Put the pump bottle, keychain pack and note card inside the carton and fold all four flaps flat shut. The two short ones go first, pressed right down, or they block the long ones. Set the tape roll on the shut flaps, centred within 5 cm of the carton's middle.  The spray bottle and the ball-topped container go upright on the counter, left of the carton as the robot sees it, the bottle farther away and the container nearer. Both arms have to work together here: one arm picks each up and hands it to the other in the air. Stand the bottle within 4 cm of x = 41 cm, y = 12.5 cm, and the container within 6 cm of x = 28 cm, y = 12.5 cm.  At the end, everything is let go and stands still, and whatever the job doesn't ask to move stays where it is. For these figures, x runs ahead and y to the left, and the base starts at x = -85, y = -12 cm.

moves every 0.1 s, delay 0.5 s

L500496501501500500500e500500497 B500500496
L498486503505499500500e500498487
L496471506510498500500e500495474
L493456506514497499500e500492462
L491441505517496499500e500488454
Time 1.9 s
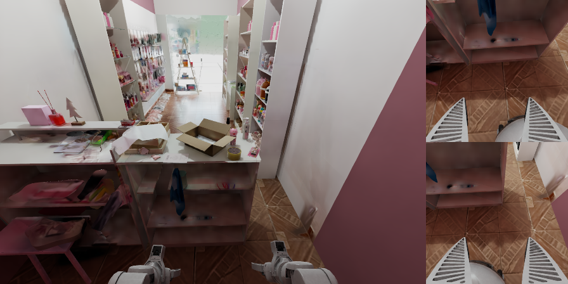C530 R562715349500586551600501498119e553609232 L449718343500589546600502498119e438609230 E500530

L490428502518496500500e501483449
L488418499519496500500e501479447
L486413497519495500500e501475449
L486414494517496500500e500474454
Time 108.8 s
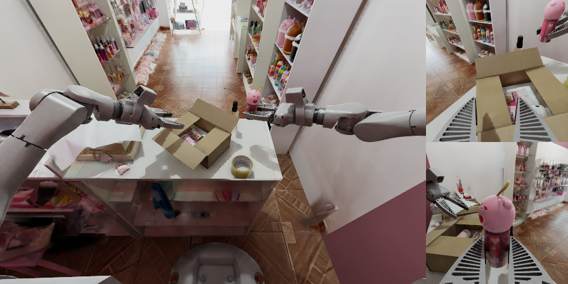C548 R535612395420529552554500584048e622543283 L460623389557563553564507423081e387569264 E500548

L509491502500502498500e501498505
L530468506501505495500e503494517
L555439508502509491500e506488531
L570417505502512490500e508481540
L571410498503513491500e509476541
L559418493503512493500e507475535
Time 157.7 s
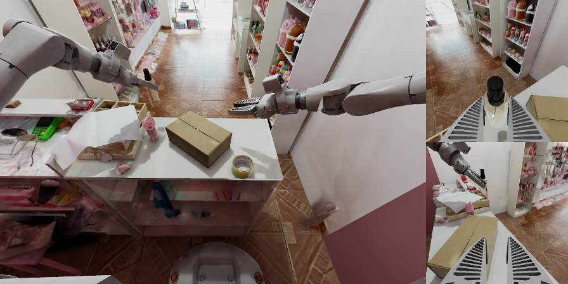C548 R518609394423543546551499586042e620529289 L431603423541567561583499445048e389541288 E500548

L500516500
L500517500
L500518500
L500519499
L499516499
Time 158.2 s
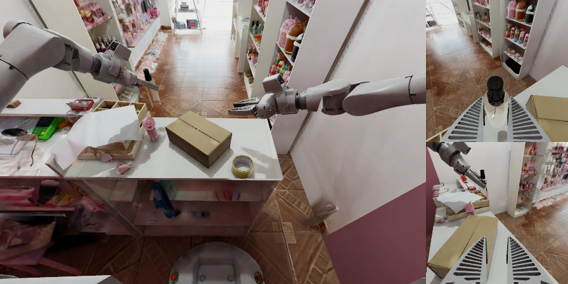C548 R518609394423544546551499586042e620529289 L432603423541567562583500445048e389542288 E500548

L499516499
L499517500
L499519500
L499519500
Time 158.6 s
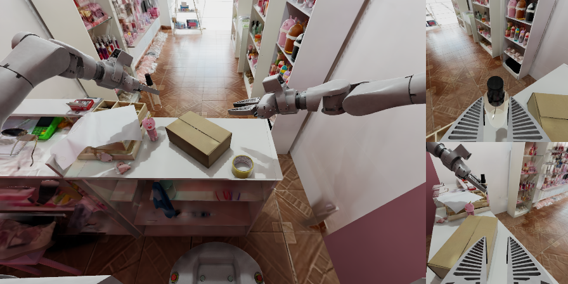C548 R518609393423544546551499586042e620529289 L432609423542567562583499445048e389544288 E500548

L499519500
L499519500
L498516500
L498516499
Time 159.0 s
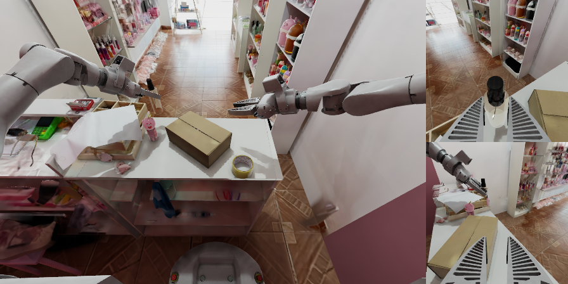C548 R518609393423544546551499586042e620529289 L432614423542567562583499445048e390546288 E500548

L499517499
L499519499
L499518500
L499518500
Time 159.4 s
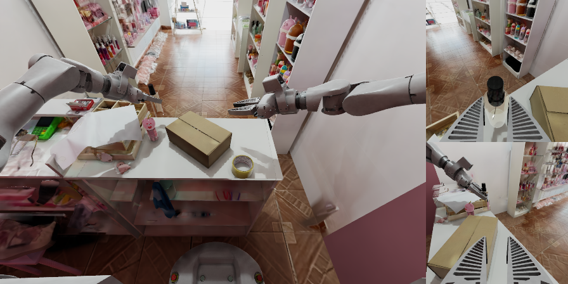C548 R518609393423544546551499586042e620529289 L432620423542567562583499445048e391549288 E500548

L499518500
L499516499
L500513499
L500511499
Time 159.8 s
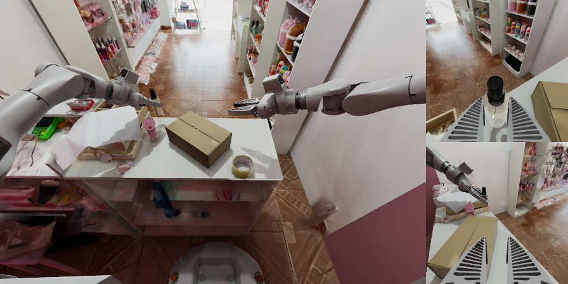C548 R518609393423544546551499586042e620529289 L432626423542567562583499445048e391551288 E500548

L499509500
L499507500
L499505500499500501529
L499504499499500501529
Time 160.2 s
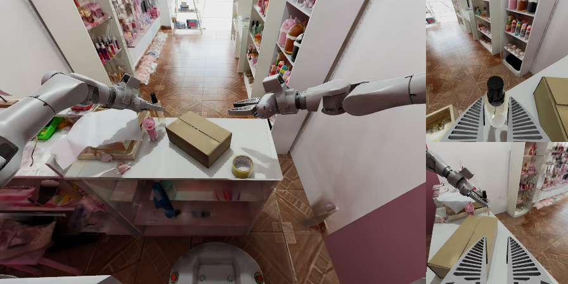C548 R518609393423544546551499586042e620529289 L432631423542567562583499445048e393552289 E500548

L499502499500500501520
L499503499
L499503499
L499502499
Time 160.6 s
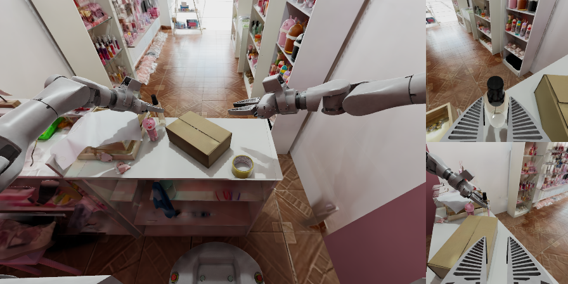C548 R518609393423544546551499586042e620529289 L432633423542567562583499445052e393553289 E500548

L499502499
L497498496
L495493492
L493490490
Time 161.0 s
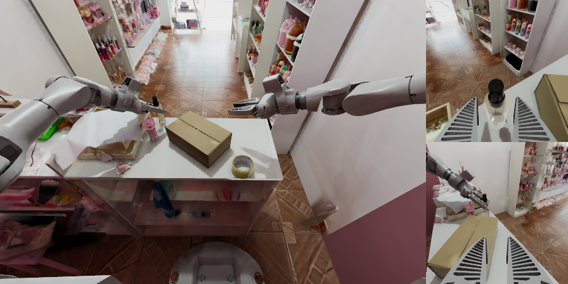C548 R518609393423544546551499586042e620529289 L432634423541567562583499445074e393553289 E500548

L494491489
L495493491
L495493492
L495491491
L494490490
L494490489
